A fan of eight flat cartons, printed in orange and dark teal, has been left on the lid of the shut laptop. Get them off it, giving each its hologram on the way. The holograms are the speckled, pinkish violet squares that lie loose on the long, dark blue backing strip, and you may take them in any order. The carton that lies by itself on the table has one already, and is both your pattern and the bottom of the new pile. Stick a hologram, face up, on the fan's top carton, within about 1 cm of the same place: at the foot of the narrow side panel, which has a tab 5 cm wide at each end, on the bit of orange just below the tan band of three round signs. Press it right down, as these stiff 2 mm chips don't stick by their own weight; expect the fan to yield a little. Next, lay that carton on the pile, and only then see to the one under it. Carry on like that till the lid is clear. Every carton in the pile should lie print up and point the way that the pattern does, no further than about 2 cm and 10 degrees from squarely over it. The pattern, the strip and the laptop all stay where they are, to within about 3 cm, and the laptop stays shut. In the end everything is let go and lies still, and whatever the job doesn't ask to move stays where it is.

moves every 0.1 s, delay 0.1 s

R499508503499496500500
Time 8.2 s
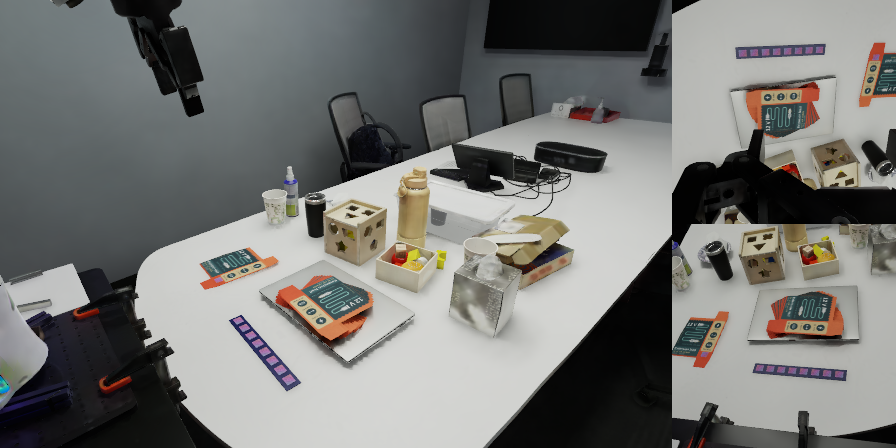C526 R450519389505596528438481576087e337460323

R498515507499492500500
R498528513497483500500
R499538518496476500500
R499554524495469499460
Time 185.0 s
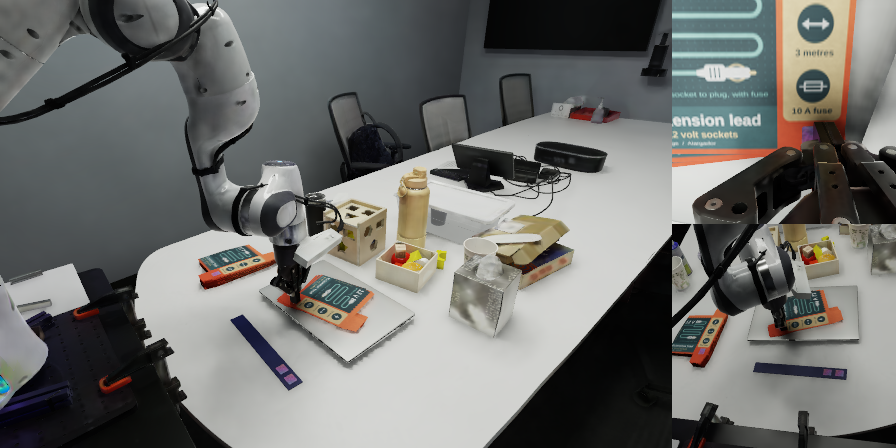C526 R474645450503600500444501417004e434487398

R500507504
R500499503
R500490502
R500484501
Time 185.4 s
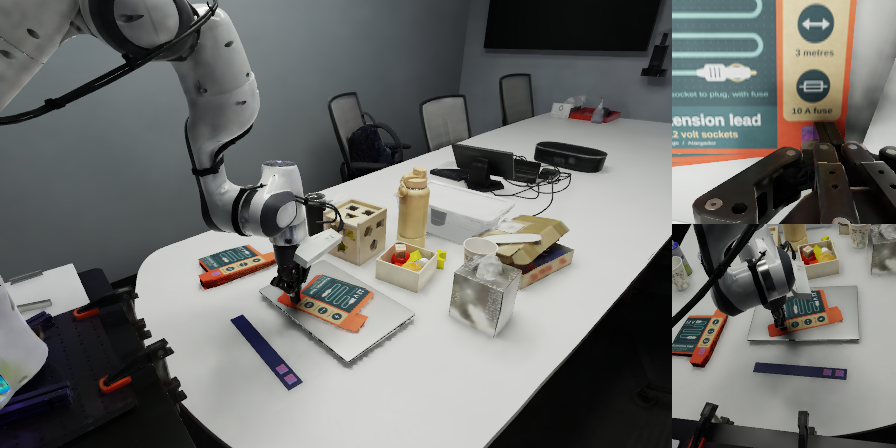C526 R474645450503600500444502417004e434487397

R500479501
R494480506502500502540
R487483510503500503540
R482493512503500505540
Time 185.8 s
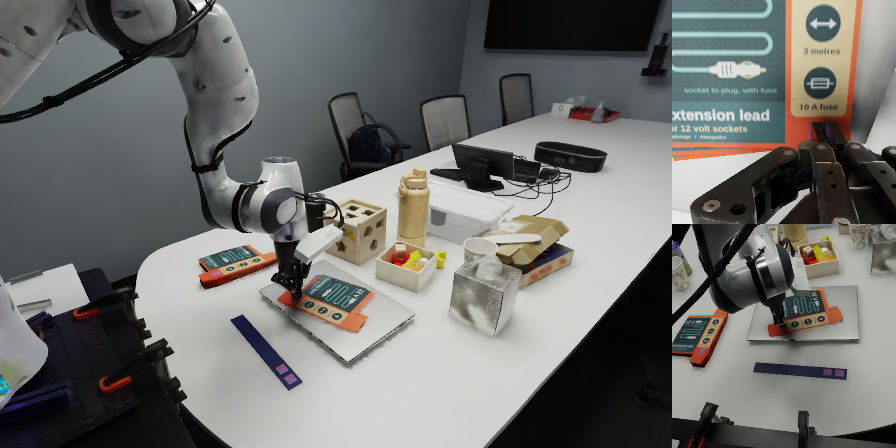C526 R475643452504600502445503417012e434486397

R481501511503500505540
R484505509503501505540
R488509507503501504535
R492509506503502503526
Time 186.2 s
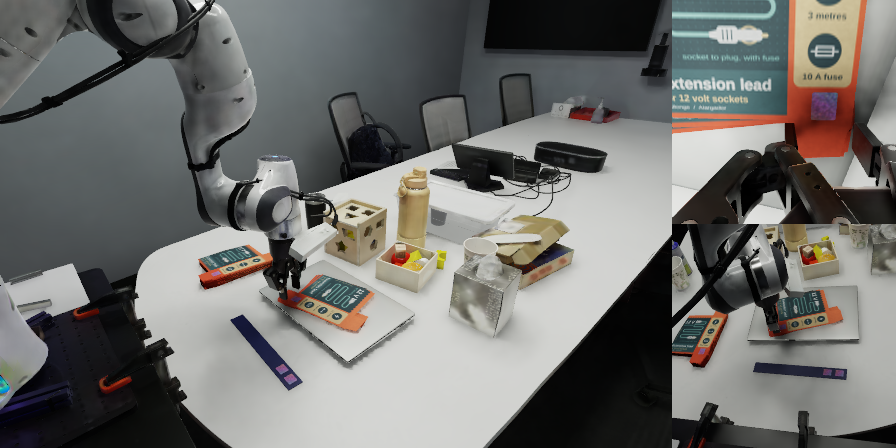C526 R470643455501600503446504416051e434486397

R495508505502502503516
R498506505502502502506
R500504505
R502503505
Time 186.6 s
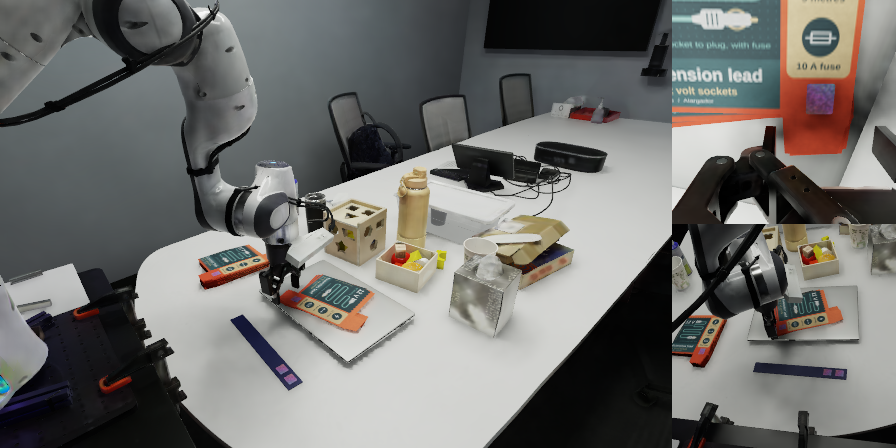C526 R468646455500600504446504416072e435488397

R503502505
R503502505
R504501505
R504501504
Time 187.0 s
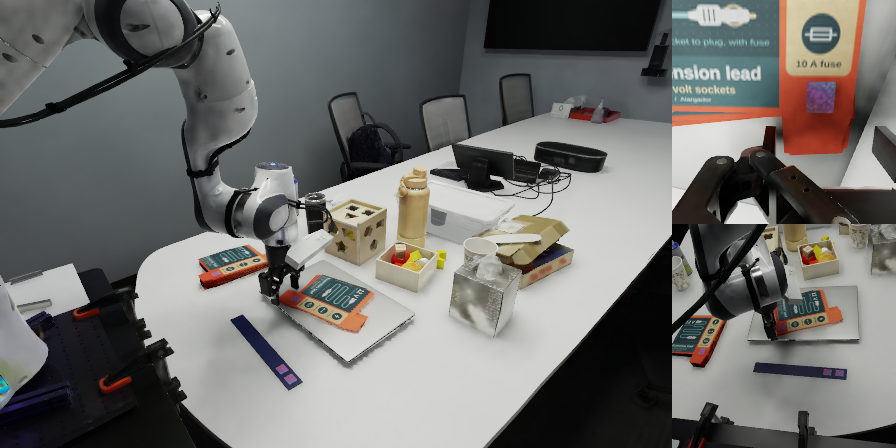C526 R467647455500600505445504416072e435489398

R504500504
R504500504
R503500504
R502500503
hold
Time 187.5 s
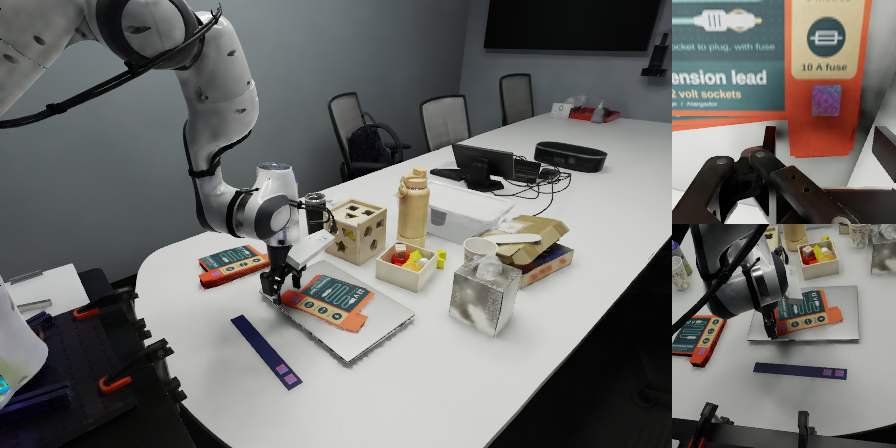C526 R468647456500600505444504417072e435489398

hold
hold
hold
hold
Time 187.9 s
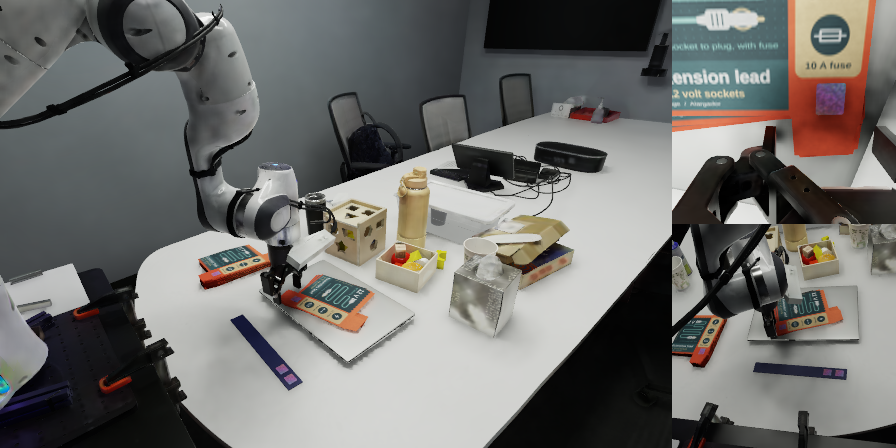C526 R468647457499600506443505418072e436490398

hold
hold
hold
hold
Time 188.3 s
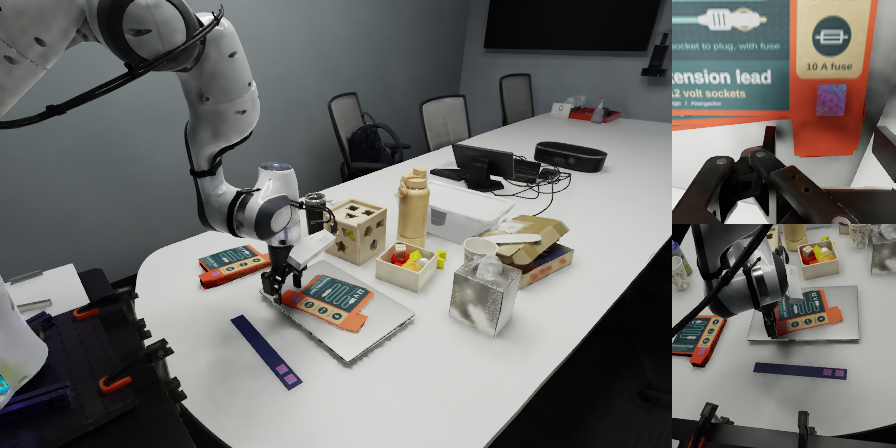C526 R469647457499600506444505417072e436490397

hold
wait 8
R500500500499500500468
R500500500500500500468
R500499500500500500471
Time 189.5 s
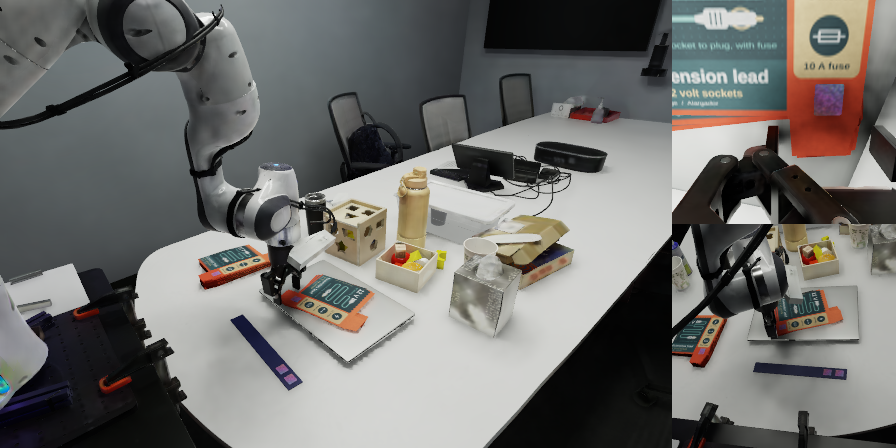C526 R468647456499600506444504417064e436490397

R500499500500500500482
R500499500500500500490
R500499500500500500490
R500497500500500500490
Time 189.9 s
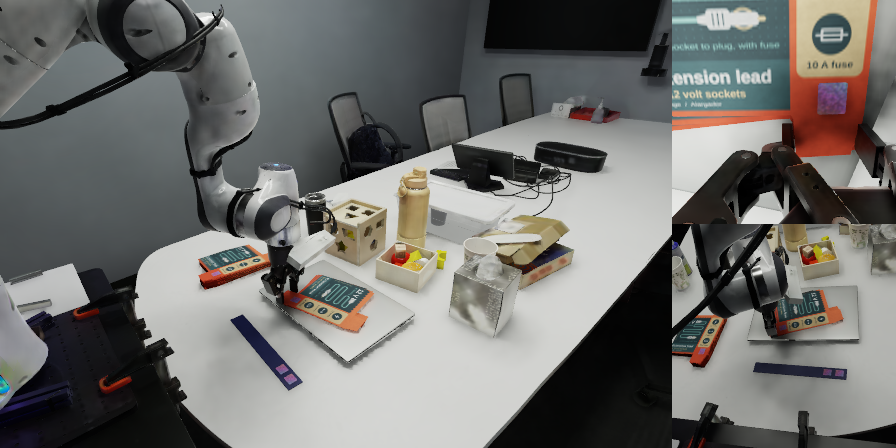C526 R468647457499600506444504417050e436490397

R500495500
R500495500
R501495500
R501495499
R501496499
R502496498
R502496498
R501496499
R501496499
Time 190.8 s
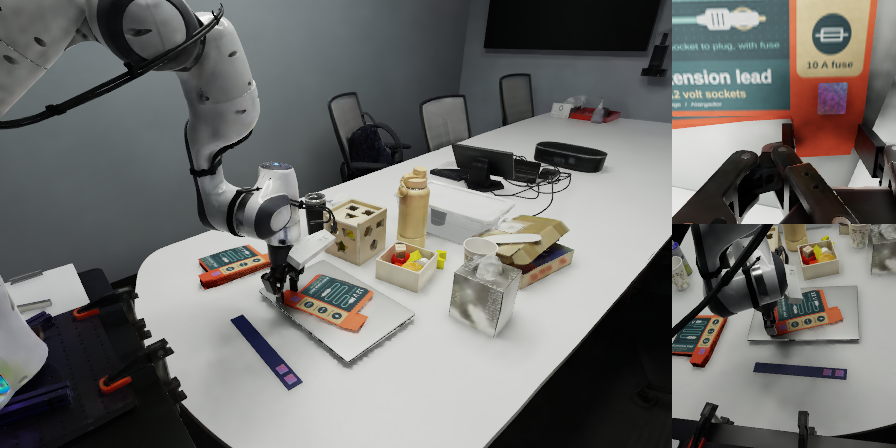C526 R468647457499600506444504417050e436490397

R500498499
hold
R498500499
R498500499
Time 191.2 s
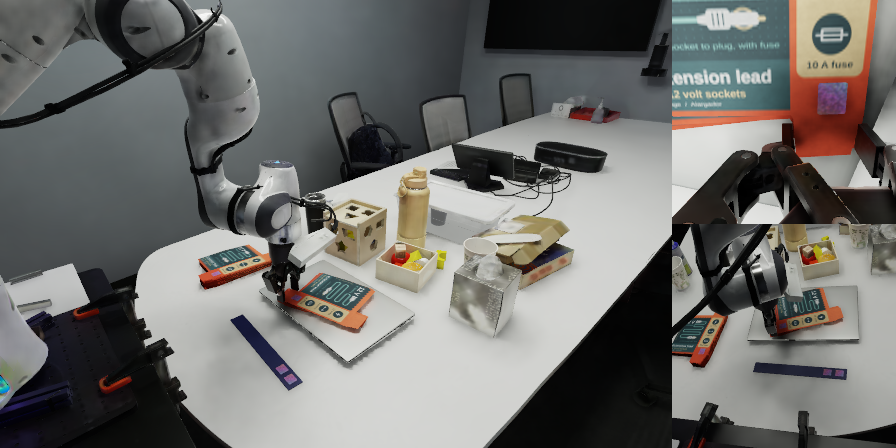C526 R469646457499600506444504417050e436489397

R498500499
R498500499
hold
hold
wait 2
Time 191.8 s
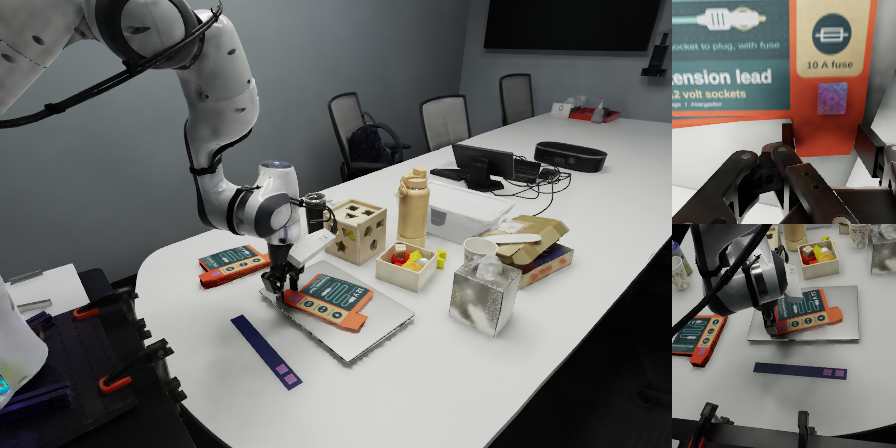C526 R468646456498600505444504417050e436489397

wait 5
R500502500
R500503500
R500503500500500500514
R501504501500500500510
R501504501500500500510
R501504501
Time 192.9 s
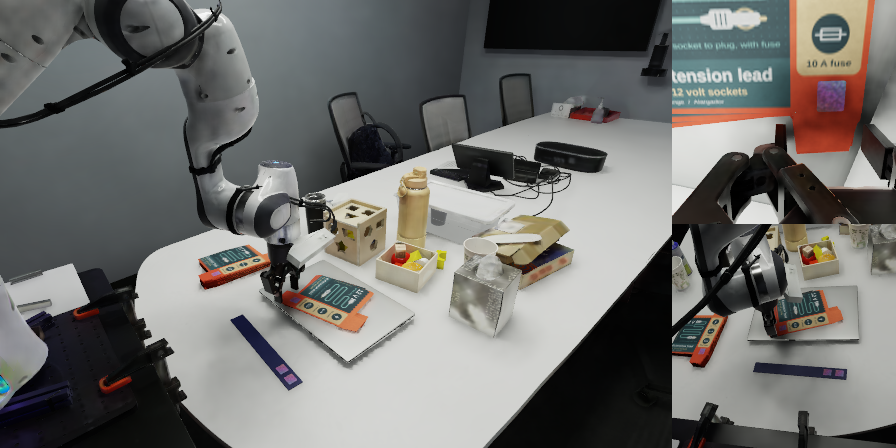C526 R468646456498600505444503417059e436489397

R501504501
R501504501
R501504501
R501503501
R501503501
R501503501
R501503501
R502503501
R502502501
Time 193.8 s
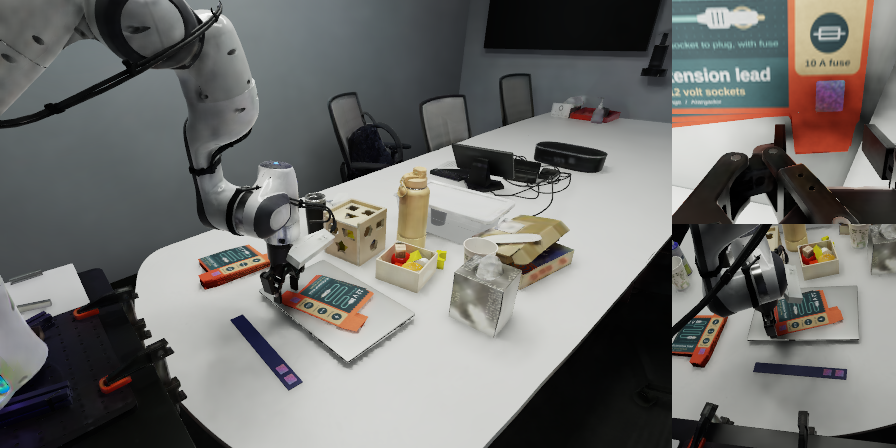C526 R468646456498600505444503417059e436489397

R503501502
R502501501
hold
hold
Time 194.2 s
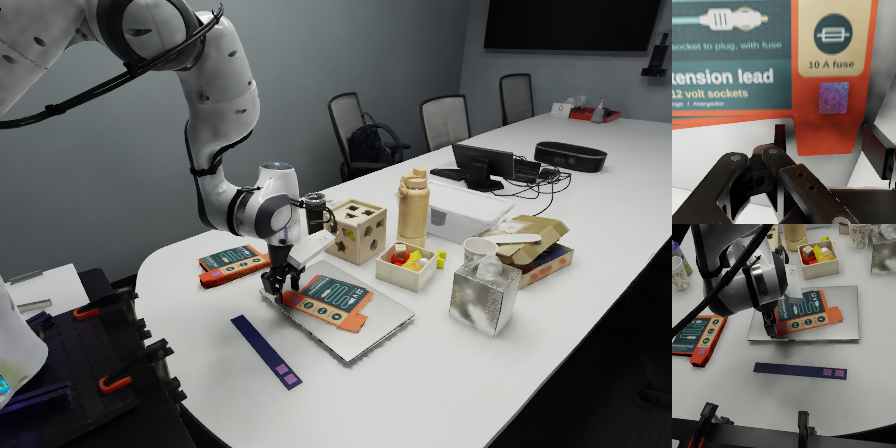C526 R468647457498600505444503417059e436490397

hold
hold
R500500500500500500480
R500500500500500500480
R500500500500500500484
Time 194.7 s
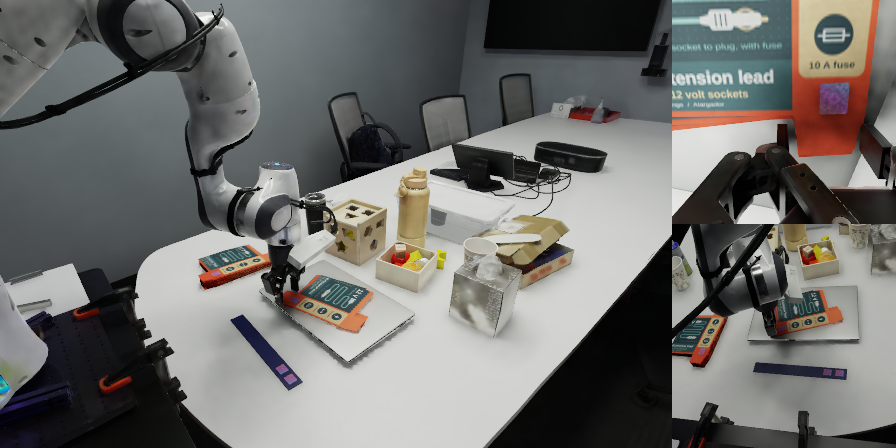C526 R468647457498600505444503417053e436490397

R500500500500500500491
R500500500500500500491
R500500500500500500491
R500498500
R500496500
R500496500
R500496500
R500496500
R500496500
R500496500
R500496500
R500496500
R499497499
R499497499
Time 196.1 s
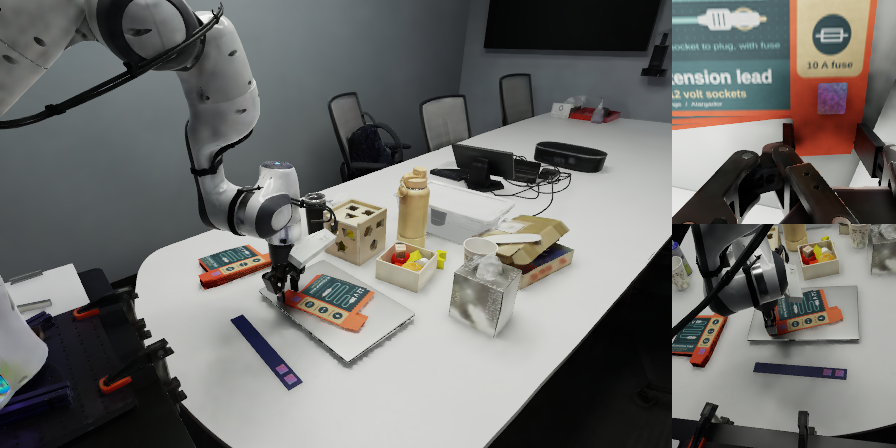C526 R469646457499600505444504417049e436490397

R498498499
R497499498
R497500498
R497500498
R497500498
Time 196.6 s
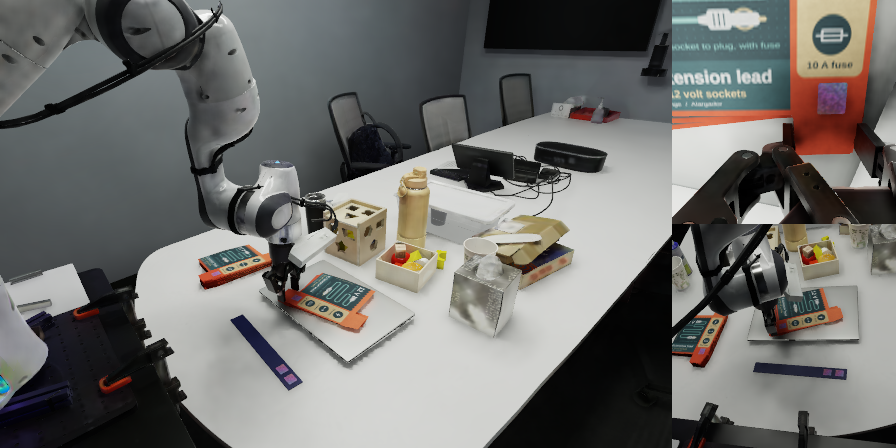C526 R469646457499600506444504417049e436489397

R498499498
R499499498
hold
hold
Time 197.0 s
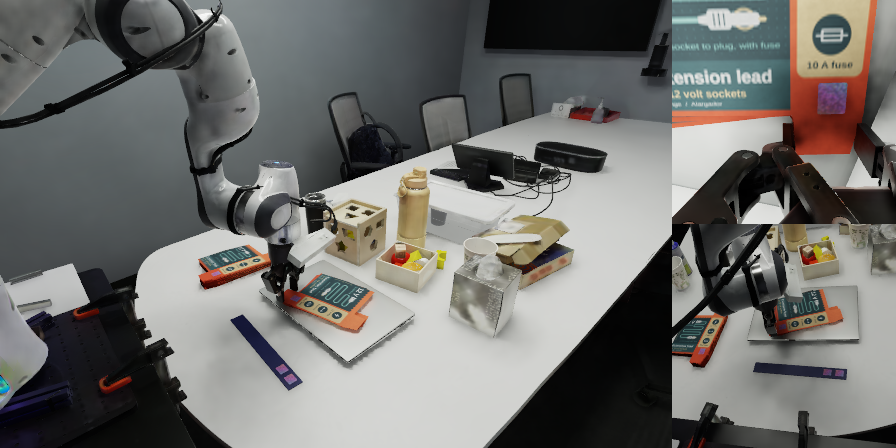C526 R468646457498600505444503417049e436489397

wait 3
R498492502
R496484503
R486474508500497500490
R476466512500495500490
R458463511498483501490
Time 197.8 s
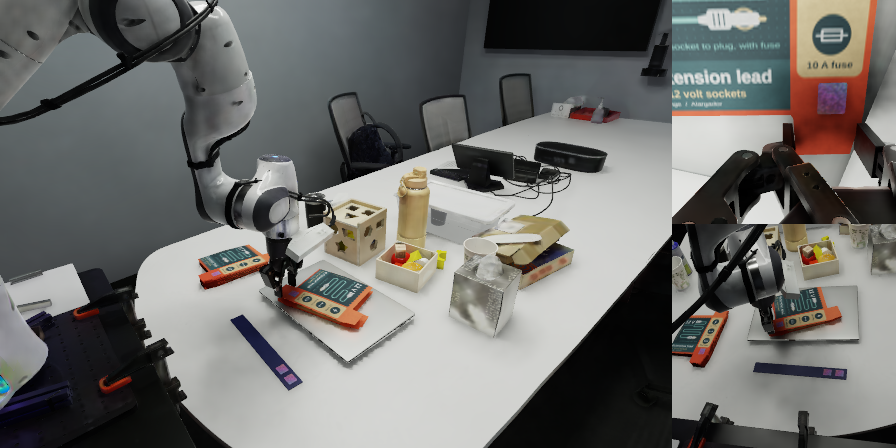C526 R466642458498600506445504416049e434486396

R444464509497473502490
R434470508496463502490
R432476508495458501490
R434485510495455500490
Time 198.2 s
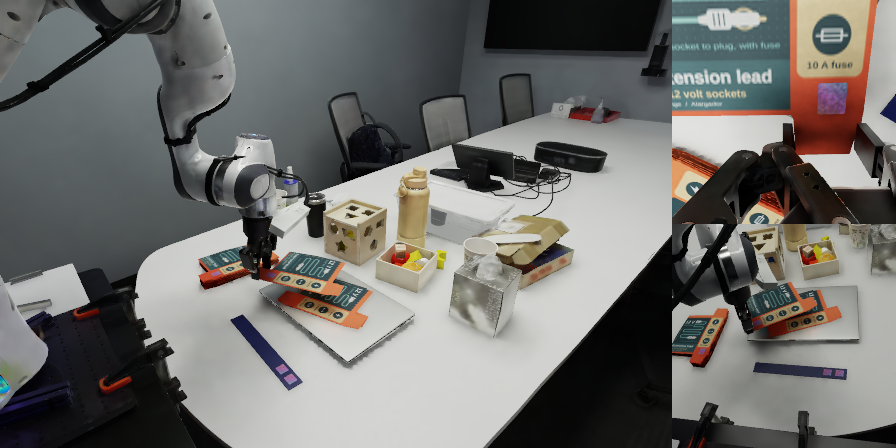C526 R449632463493600502469500405049e429478396

R437492514495454499490
R443501519495454498490
R447507524495453498490
R457515527496456497490
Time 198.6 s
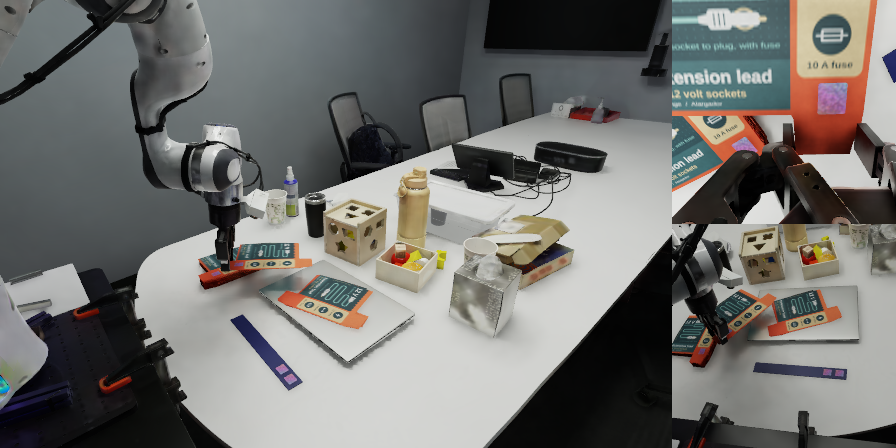C526 R428629466492599493515494401049e423474399

R464522531496458497490
R473529532498469498490
R479534533499479499490
R487535529500488499490
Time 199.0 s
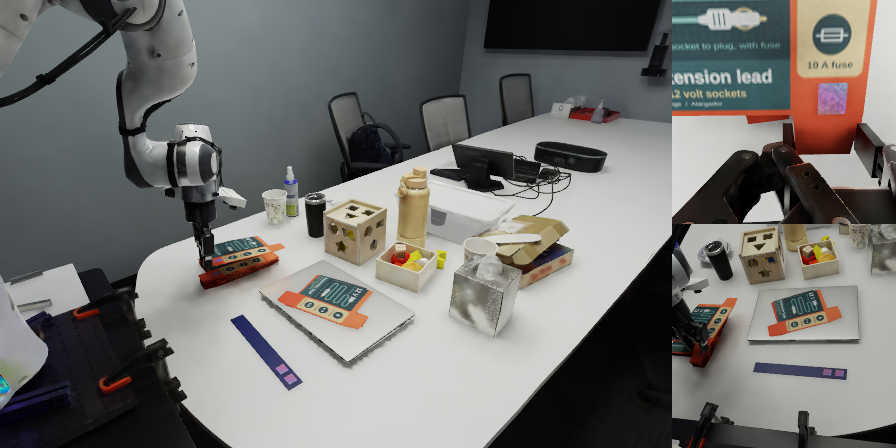C526 R414632472498599486552489415049e419477406

R493534525501494499490
R499531520501497498490
R503527517502498498490
R505523515502499497490
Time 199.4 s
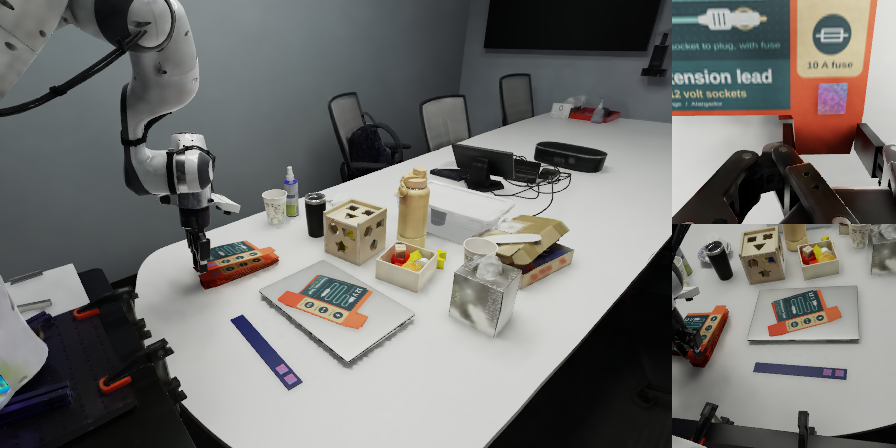C526 R408638476497599485558489419049e419483412

R506520514502499497490
R506518513502500497490
R505517512502500497490
R505516512502500497490
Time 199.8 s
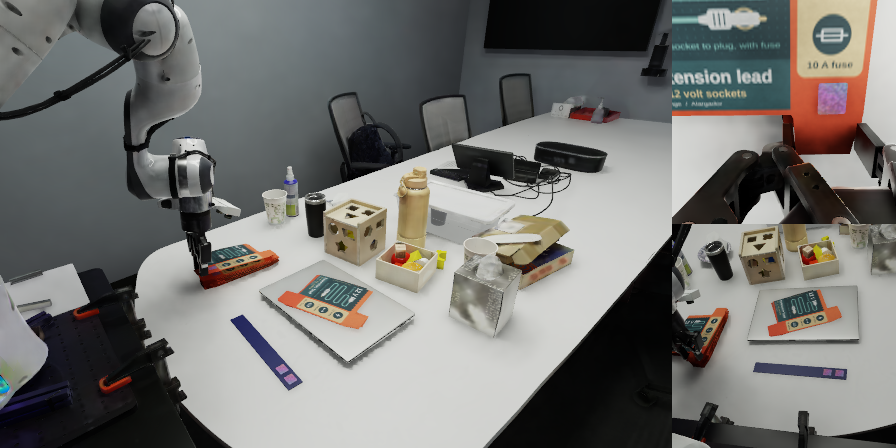C526 R408641476497599484558489420049e419485413

R506515512502500497490
R506514512503500497490
R506513511503500497490
R506512511503500497490
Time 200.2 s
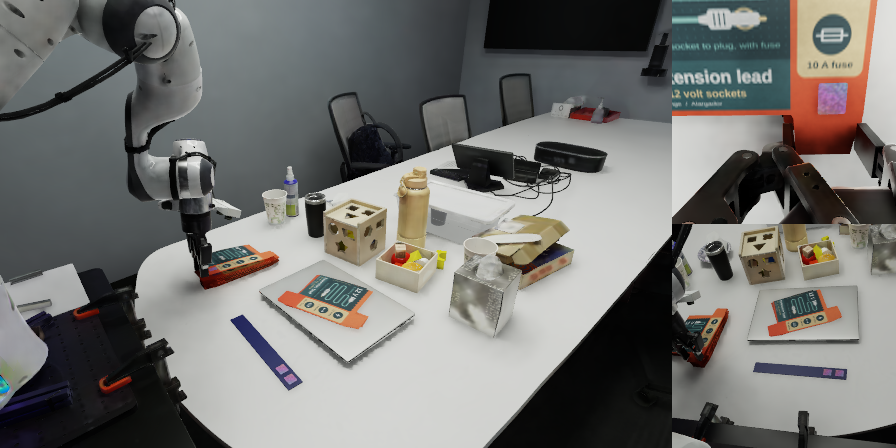C526 R408642476498599484559488420049e419486414

R505512511503501497490
R504511511503501497490
R503511511503501498490
R501508508
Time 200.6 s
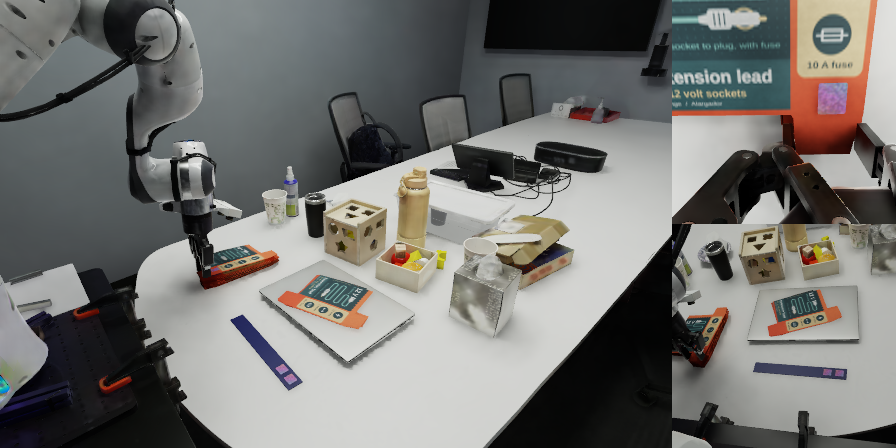C526 R410643477500599485559488420049e419487415

R500505505
R500502502
hold
hold
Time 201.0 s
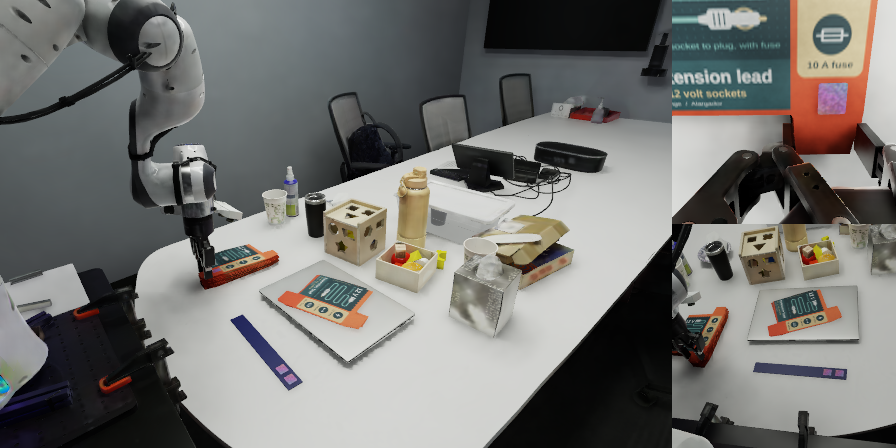C526 R410645480500599487558489419049e419489416

R500499498
R500499498
R500499499
R500498499
R500498499
R500498499
R500498499
R500498499
R500498499
R500499499
R500499499
R500499499
R500499499
R500499499
R500499499499500500515
R500499498499500500515
R500499498499500500515
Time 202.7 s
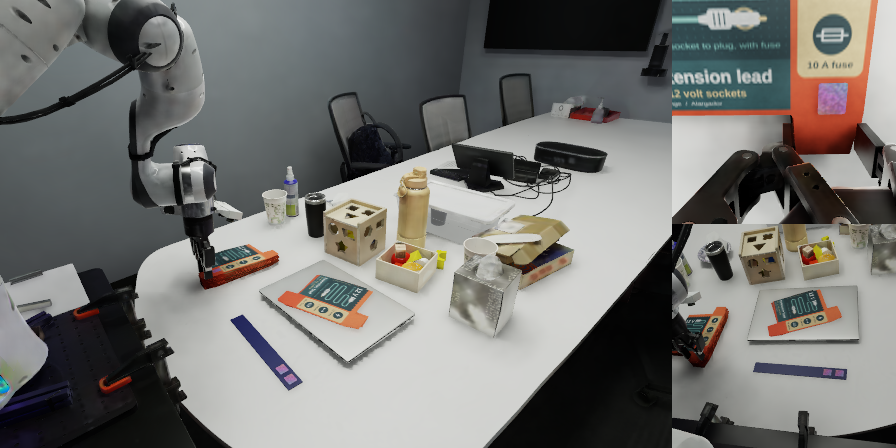C526 R410645480500599487558489419053e419489416

R500499499499500500506
hold
hold
hold
hold
